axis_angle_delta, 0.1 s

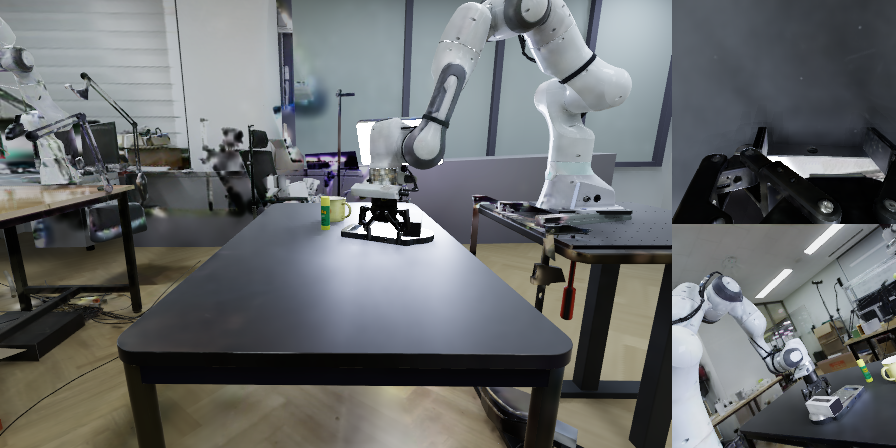R 558 91 6, 0 0 -100, 88 -48 0, 84. Camera 670 1098 289, 3 -97 -22, -100 -3 -1

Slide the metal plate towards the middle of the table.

position: 0.5 0.6 0.7; rotation: -0.35 -0.90 -0.25 0.2; gripper: 8.5
